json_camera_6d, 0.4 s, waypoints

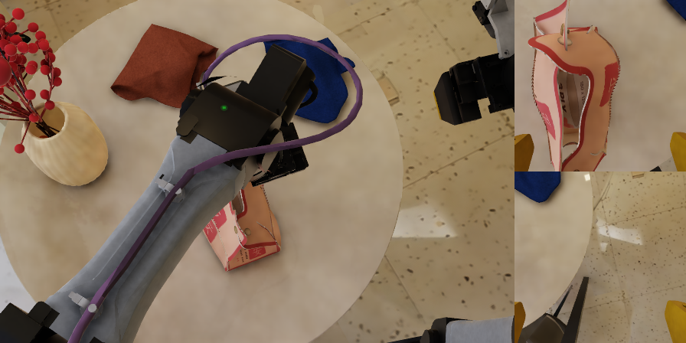R 280 -95 623, -7 6 100, 97 -23 8, 90. L -12 -8 688, 1 11 99, 95 -32 3, 87. Camera 818, 0 -35 -94
{"right": {"position": [0.280, -0.095, 0.623], "rotation": [-0.236, -0.971, 0.042, 0.969, -0.232, 0.081], "gripper": 0.090}, "left": {"position": [-0.012, -0.008, 0.688], "rotation": [-0.321, -0.941, 0.103, 0.947, -0.320, 0.030], "gripper": 0.087}}

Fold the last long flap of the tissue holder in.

{"right": {"position": [0.280, -0.095, 0.623], "rotation": [-0.237, -0.971, 0.042, 0.969, -0.233, 0.081], "gripper": 0.091}, "left": {"position": [-0.028, -0.004, 0.639], "rotation": [-0.303, -0.945, 0.126, 0.951, -0.291, 0.104], "gripper": 0.093}}
